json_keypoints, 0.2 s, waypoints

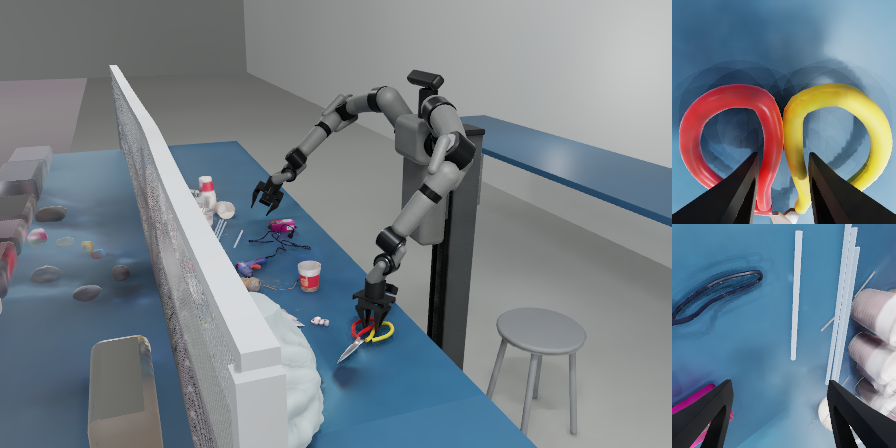R 449 -404 126, 42 -27 -87, 81 -32 49, 59. L 340 387 24, 12 11 -99, -61 79 2, 32. Camera 938 1687 843, -33 -88 -34, -93 36 0
{"right": {"points": [398.1, -371.4, 230.3, 416.6, -390.9, 106.9, 480.4, -416.6, 145.8]}, "left": {"points": [326.3, 373.5, 142.0, 324.5, 407.4, 24.0, 356.0, 366.6, 23.1]}}

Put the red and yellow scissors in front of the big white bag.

{"right": {"points": [398.2, -371.2, 230.3, 416.2, -390.7, 106.6, 481.0, -416.7, 146.1]}, "left": {"points": [325.2, 374.2, 135.3, 334.4, 395.2, 17.1, 346.6, 379.3, 16.9]}}
